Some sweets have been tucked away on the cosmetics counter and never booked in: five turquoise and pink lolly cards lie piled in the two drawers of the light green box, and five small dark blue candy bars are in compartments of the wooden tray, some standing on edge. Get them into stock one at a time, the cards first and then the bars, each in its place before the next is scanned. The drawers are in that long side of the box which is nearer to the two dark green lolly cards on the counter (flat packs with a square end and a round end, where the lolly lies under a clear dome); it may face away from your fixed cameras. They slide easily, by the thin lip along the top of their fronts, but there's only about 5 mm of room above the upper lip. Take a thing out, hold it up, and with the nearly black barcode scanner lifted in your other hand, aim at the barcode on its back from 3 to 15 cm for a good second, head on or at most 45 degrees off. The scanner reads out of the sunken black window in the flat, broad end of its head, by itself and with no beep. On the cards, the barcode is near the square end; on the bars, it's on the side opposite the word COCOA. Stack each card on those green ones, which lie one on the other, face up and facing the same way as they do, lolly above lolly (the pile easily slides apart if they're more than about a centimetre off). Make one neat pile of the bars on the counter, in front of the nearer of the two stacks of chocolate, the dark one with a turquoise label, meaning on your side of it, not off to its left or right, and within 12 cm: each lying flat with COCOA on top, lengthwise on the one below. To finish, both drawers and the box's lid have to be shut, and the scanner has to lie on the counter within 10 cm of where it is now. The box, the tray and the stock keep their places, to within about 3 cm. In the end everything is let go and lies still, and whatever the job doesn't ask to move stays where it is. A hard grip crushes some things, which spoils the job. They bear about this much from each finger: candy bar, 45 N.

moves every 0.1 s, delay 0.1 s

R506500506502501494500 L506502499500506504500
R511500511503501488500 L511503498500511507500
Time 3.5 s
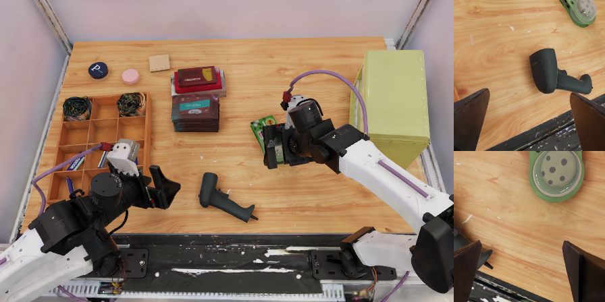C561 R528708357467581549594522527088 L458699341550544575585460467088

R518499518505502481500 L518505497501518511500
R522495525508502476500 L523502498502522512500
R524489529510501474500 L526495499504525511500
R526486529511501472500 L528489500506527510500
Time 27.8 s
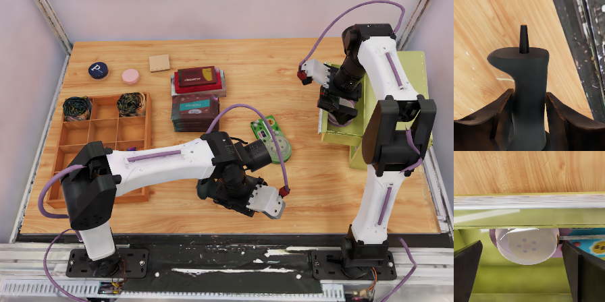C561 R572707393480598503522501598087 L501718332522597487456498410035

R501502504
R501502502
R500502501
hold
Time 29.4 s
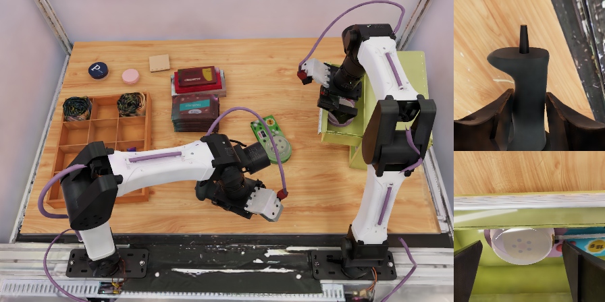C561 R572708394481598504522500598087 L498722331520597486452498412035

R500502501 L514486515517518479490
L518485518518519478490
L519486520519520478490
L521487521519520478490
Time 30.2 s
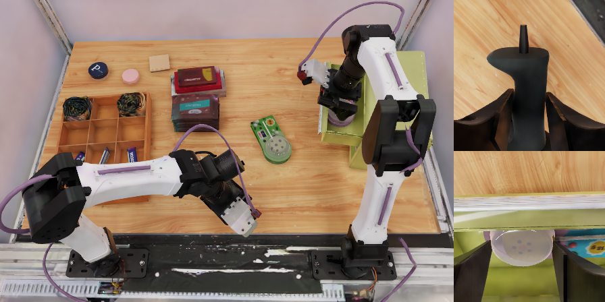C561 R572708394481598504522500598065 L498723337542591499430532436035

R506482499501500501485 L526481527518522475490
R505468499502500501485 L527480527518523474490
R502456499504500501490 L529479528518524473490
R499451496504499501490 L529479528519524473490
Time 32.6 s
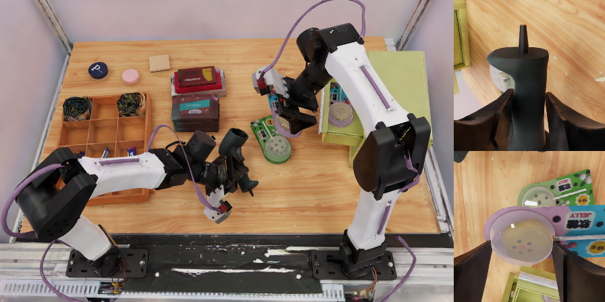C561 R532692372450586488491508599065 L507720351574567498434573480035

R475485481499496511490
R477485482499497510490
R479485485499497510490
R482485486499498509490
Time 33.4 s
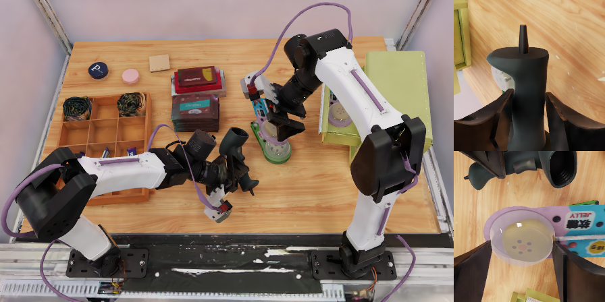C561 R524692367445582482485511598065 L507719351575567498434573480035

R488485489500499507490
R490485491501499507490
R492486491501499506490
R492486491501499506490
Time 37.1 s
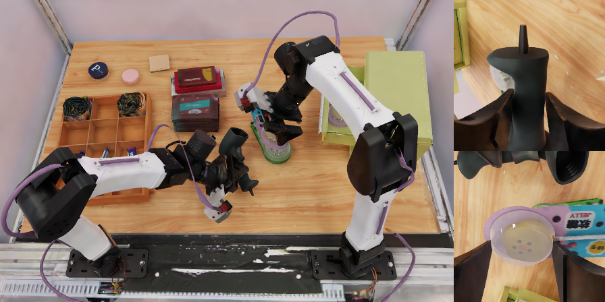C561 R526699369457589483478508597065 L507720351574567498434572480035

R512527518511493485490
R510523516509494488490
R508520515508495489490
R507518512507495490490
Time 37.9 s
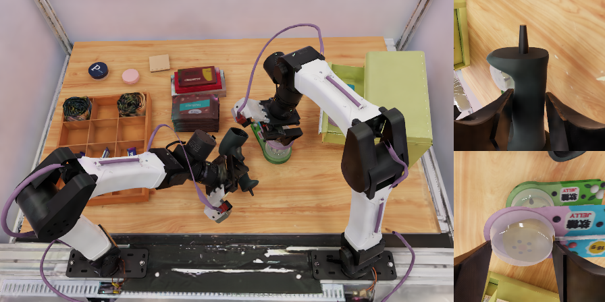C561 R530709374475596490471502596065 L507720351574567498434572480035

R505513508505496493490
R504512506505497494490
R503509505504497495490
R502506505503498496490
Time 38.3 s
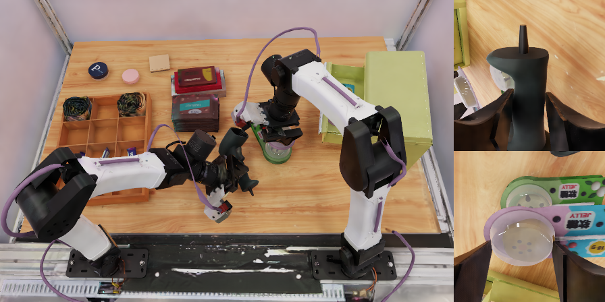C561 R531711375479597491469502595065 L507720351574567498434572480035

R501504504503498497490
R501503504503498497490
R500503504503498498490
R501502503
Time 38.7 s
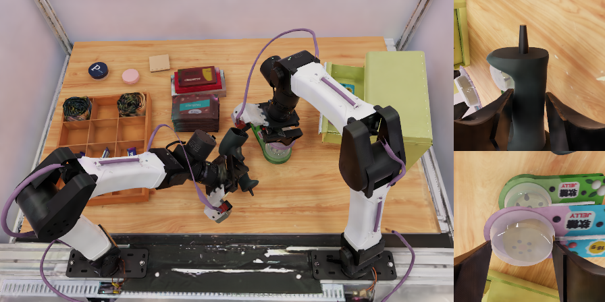C561 R531712376480598493468500595065 L507720351574567498434572480035

R501502501
hold
hold
hold
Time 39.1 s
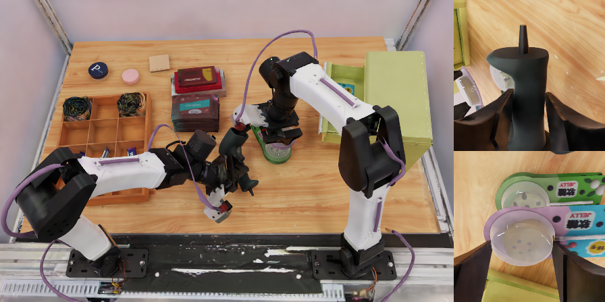C561 R532713377481598494468500595065 L507720351574567498434572480035

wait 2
R498512499 L497508501499500499490
R496525499500499500490 L494516502497499499490
R496529500 L494515501497499499490
R496525503 L494513499497500499490
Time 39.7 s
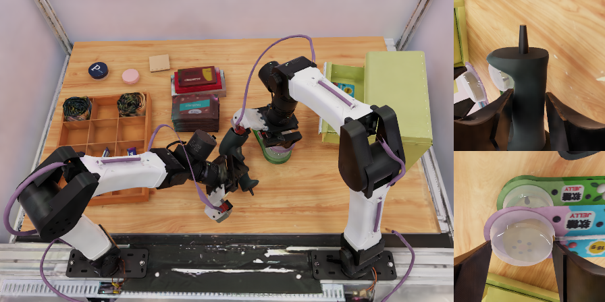C561 R532718375482598492467502594065 L507722353574567499434572479035

R496514507 L495508495497501498490
R497507506 L497505495498501498490
R498503505 L496506494498501498490
R499502503 L495507494
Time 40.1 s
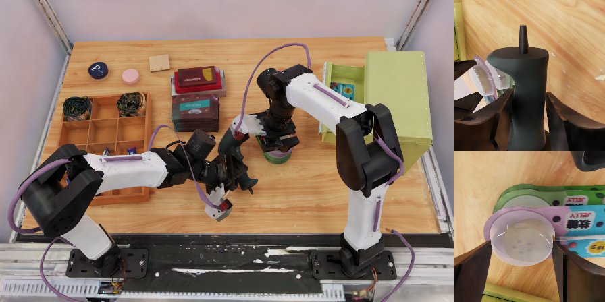C561 R531721376481598494466500594065 L506722353575567499435573479035

R500507501 L495506494
R500513501 L498502497
R501513500 L501498499
R500509501 L502497500
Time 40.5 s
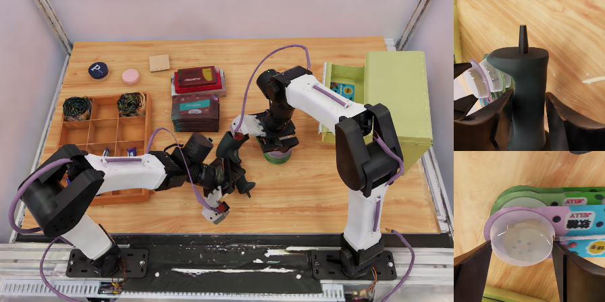C561 R531724376482598493466500594065 L505724352575566497435573477035

R500504502
R500501503
R500501502
hold
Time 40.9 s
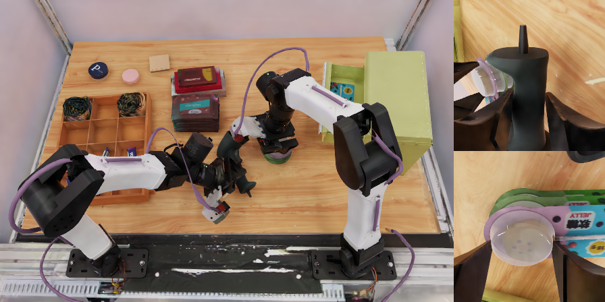C561 R531724376481598494466500594065 L505724352575566497435573477035

R500501501499500500524
R500500501499500500524
R500500501500500500521
R500498501
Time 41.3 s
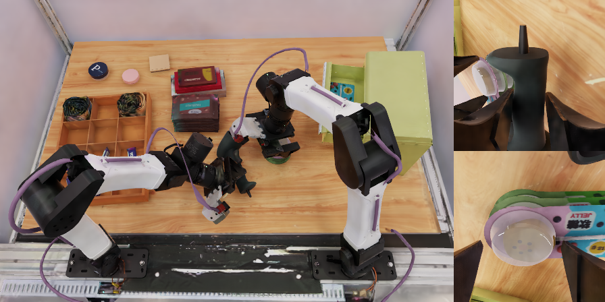C561 R531725376482598493466501594087 L505724352575566497435573477035

R500497501
R500497501
R500497501
R500486501
R500475501
R506462502501504500500
R513455501500507500500
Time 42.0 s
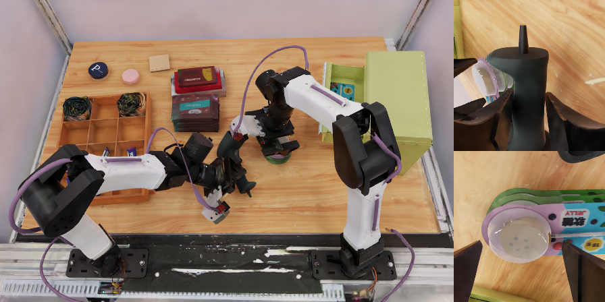C561 R530721378481598495466498594087 L505724352575566497435573477035

R517459497499508499500
R525457496498511499500
R529455495499514498500
R531453495499516498500
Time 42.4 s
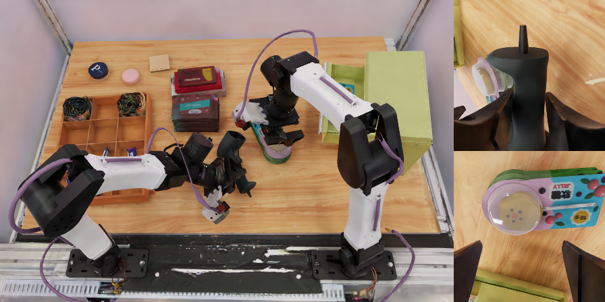C561 R534712380481598496472499596087 L505724352575566497435573477035

R534452495500517499500
R536453495500517499500
R537456495500516500500
R540463499501516499500
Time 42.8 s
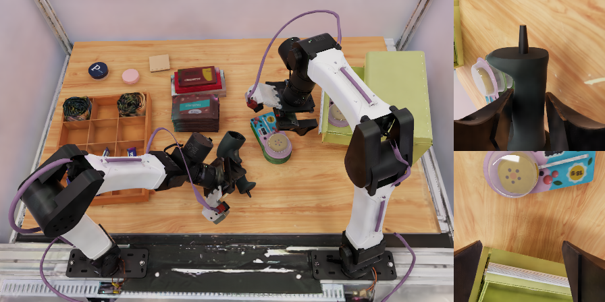C561 R543700382481598500487497599087 L505724352575566497435573477035

R542469503501516500500
R542474506501515499500
R542481512502515499500
R539490514501514499500
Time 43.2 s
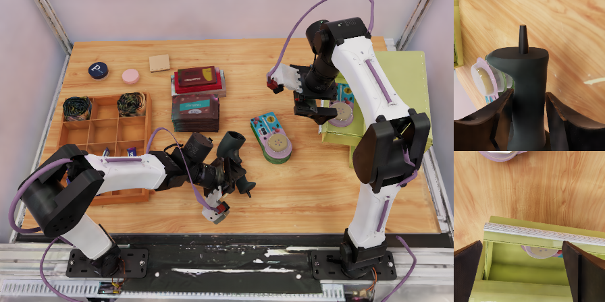C561 R555691386481598507502493600087 L505724352575566497435573477035

R535500514499513499500
R528506511498510499500
R522507510498509499500
R517505508499507499500
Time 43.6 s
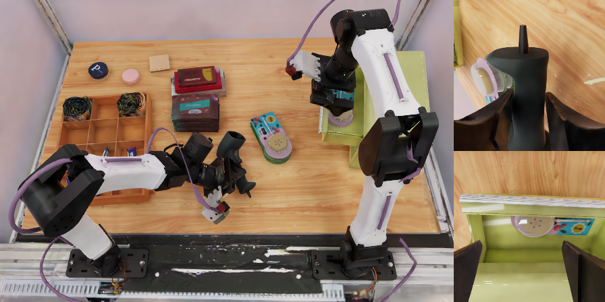C561 R565692389482598508512494599087 L505724352575566497435573477035

R515503509500507499500
R514503509500507499500
R513503508500506499500
R512503508500506499500
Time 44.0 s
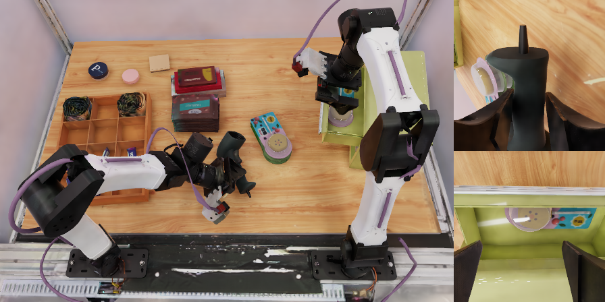C561 R568693391483598509516494599087 L505724352575566497435573477035

R511503507500506499500
R511503507500506499500
R510503507500506499500
R508502506501505500500
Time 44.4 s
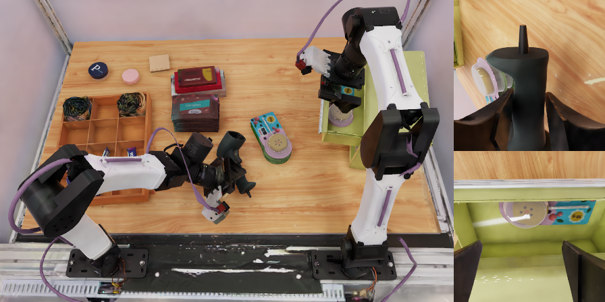C561 R571693393484598509519494598087 L505724352575566497435573477035

R505501504501504500500
R504500503501504500500
R503500503501503500500
R503500503501503500500
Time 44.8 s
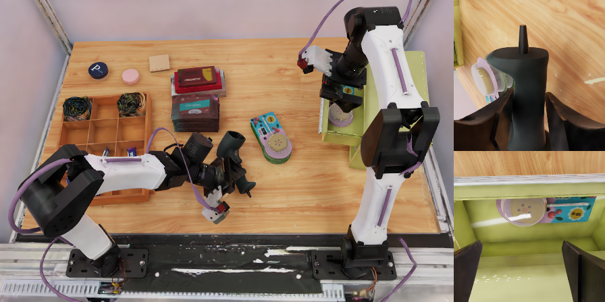C561 R572694393484598509520494598087 L505724352575566497435573477035

R503500503501503500500
R502500503
R502500502
R501500502
hold
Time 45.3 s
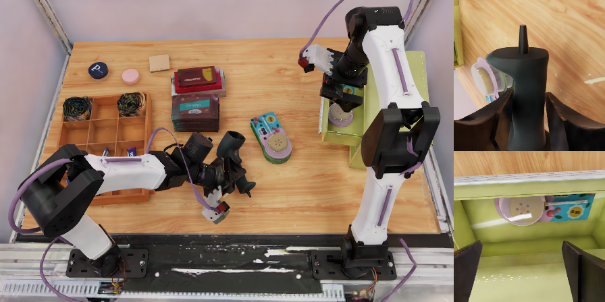C561 R572694394485598511522493597087 L505724352575566497435573477035

hold
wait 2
R501510502496500500500
R502519503492500500500
R502529502492500500500
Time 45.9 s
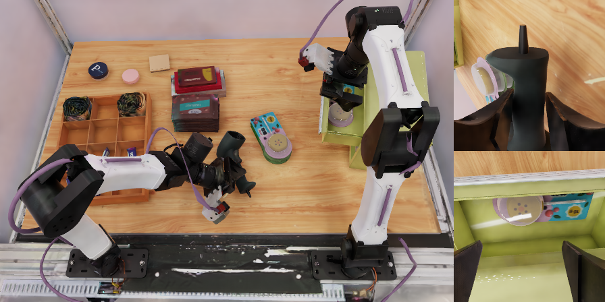C561 R572695395485598510523493597087 L505724352575566497435573477035

R502533497492499500500
R501530493495499500500
R500525495
R499517497
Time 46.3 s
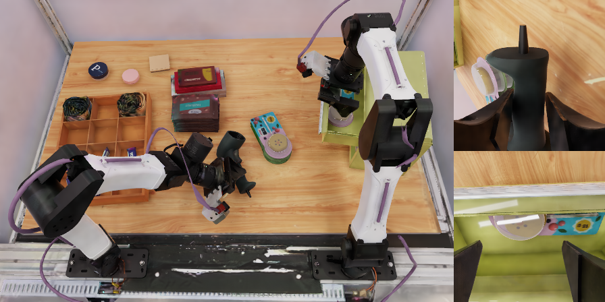C561 R573705395485599502523501597087 L505724352575566497435573477035

R499511499
R500508498
R500508497
R500507496
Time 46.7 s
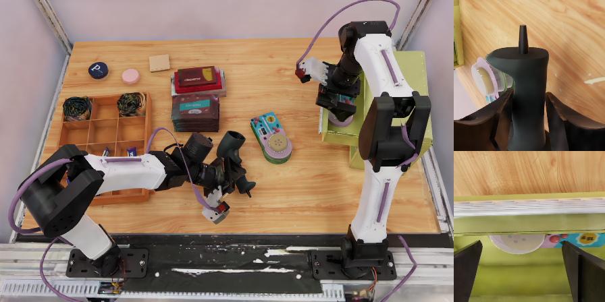C561 R573710395485599503523501597087 L505724352575566497435573477035

R500506496
R500506495
R500505494
R500500495
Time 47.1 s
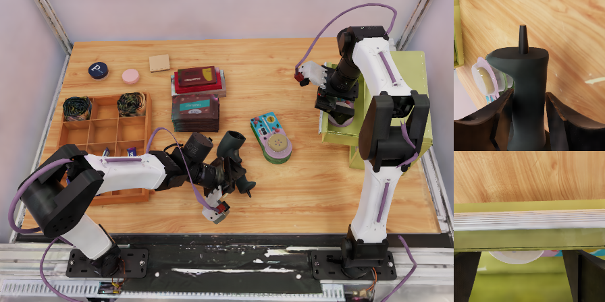C561 R573713396485599502523501597087 L505724352575566497435573477035

R499497495
R499496495
R499496493
R499496493
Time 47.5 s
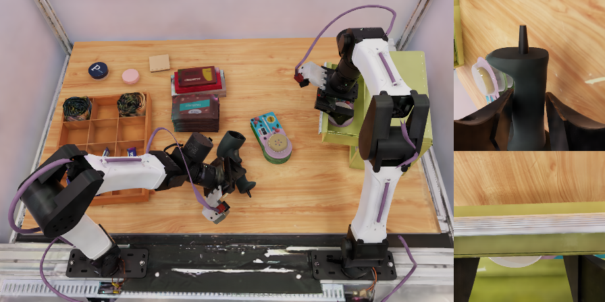C561 R573713396485599503523500597087 L505724352575566497435573477035

R499496493
R499496493
R500496494
R499496496
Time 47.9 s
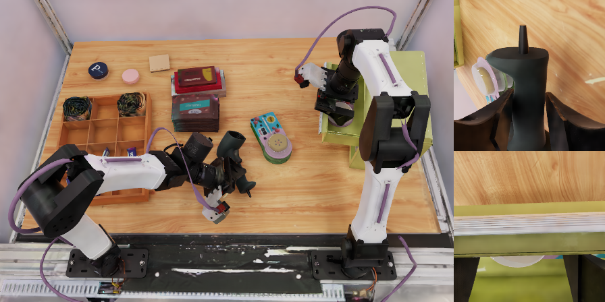C561 R573713395485599503523500597087 L505724352575566497435573477035

R499496498
R499497498
hold
hold
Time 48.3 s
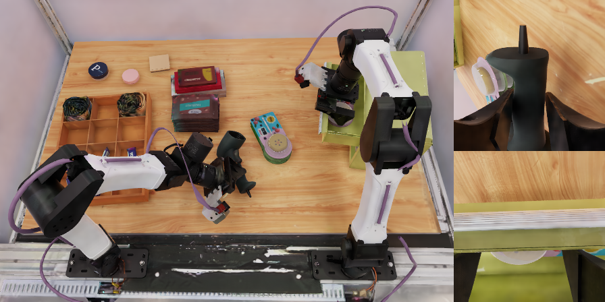C561 R573712395485599504523499597087 L505724352575566497435573477035

hold
hold
hold
R499501499500500500462 L501495503503501498490
R499501500500500500462 L503489507506502496490
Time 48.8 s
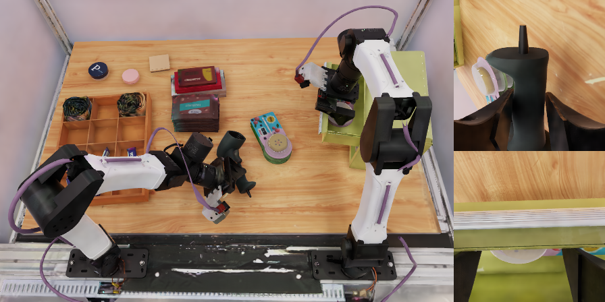C561 R573712395485599504522499597077 L505724352575566497435573477035

R502498499500500500473 L509486512509503493490
R504495500500500500486 L514485517511504491490
R504482500502500500487 L512487515510504492490
R504469500503500500487 L510491511507503494490
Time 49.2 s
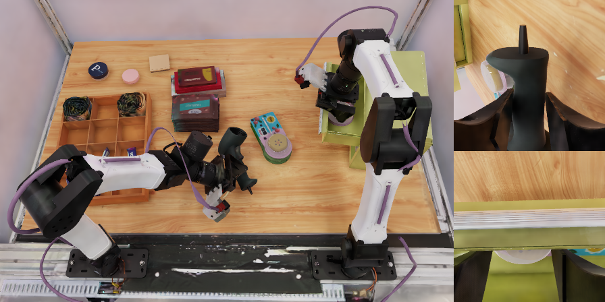C561 R573712394485599503522500598064 L507719355578562501439577483035

R503457501505501500490 L506499505503503497490
R502450503507501500490 L503504502501503498490
R501449501507501500490 L503505501501503499490
R500451499506501500490 L503505501
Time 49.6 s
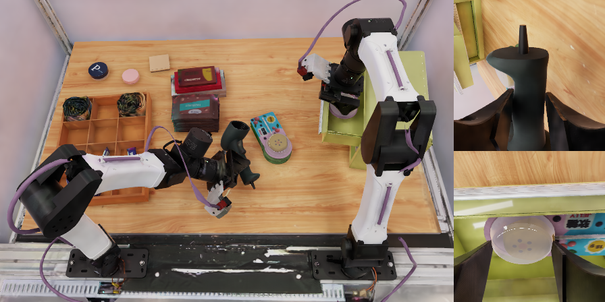C561 R573700395485598509522494597064 L508718356580560502440579486035

R490458495507499502490 L502505500
R479465490507497503490 L502503500
R468478482506494506490
R458488477504491509490
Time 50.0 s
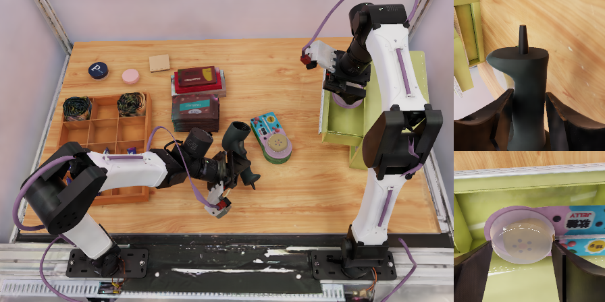C561 R571688393484598515519488597064 L509719356580560501440579488035

R457498478502490510490
R456499485501490511490
R454498491499489511490
R451497490498488511490
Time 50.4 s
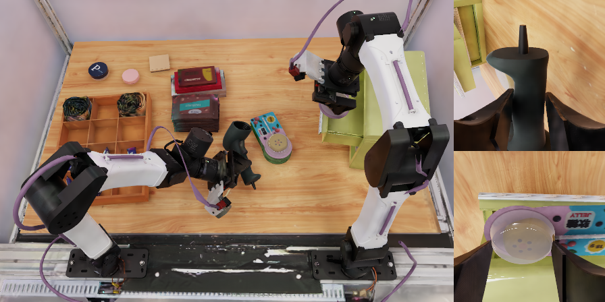C561 R560687384475596512510490599064 L509719356580560501441580488035

R462498493498491509490
R463499489497491509490
R462499486497491509490
R456500481497489510490
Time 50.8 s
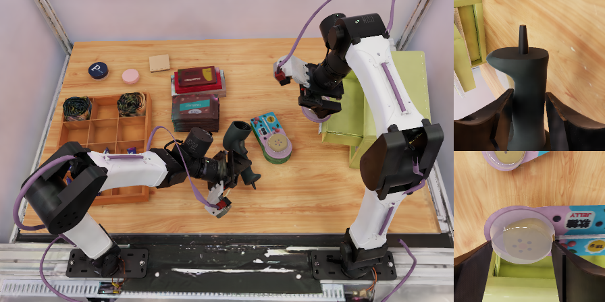C561 R549687381468594507501493600064 L509719356580560501441580488035

R463500483497490509490
R463500483497491509490
R463501485497491510490
R460503483496490510490
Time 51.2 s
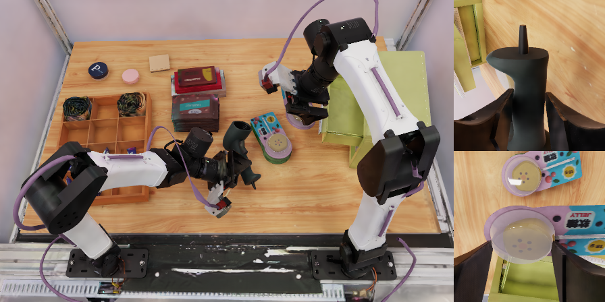C561 R540686375462592501492496600064 L509719356580560501441580488035

R461502485497490509490
R466500489498492509490
R471500492499494508490
R474500494499495508490
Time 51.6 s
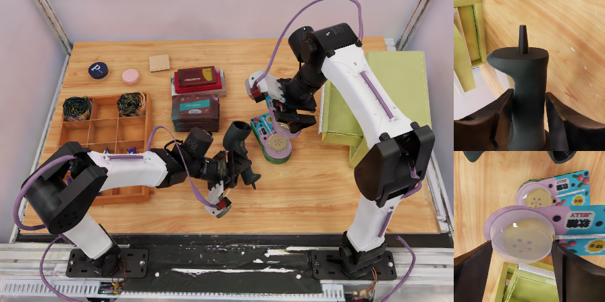C561 R531687370457590493483499599064 L509719356580560501441580488035

R476499496499495507490
R478499498500496507490
R480499499500497506490
R481499499500497506490
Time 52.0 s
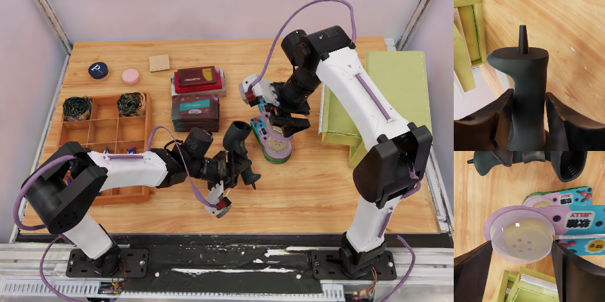C561 R527687367455589490479500598064 L509719356580560501441580488035

R481500499500497506490
R481500499500497506490
R483500500500497506490
R486500501500498505490
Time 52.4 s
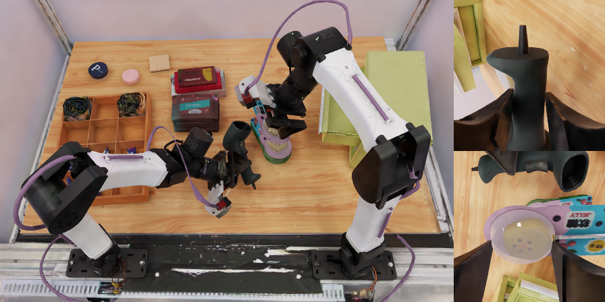C561 R525687366454588489477500597064 L509719356580560501441580488035

R488500502500499505490
R489500503500499504490
R489500503500499504490
R490500503500499504490
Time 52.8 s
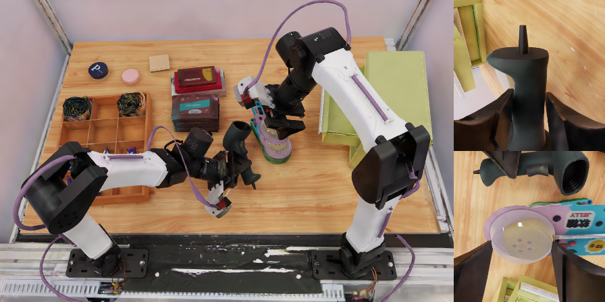C561 R524687366453587488476500597064 L509719356580560501441580488035

R491501503500499503490
R493501503
R495502503
R497502503
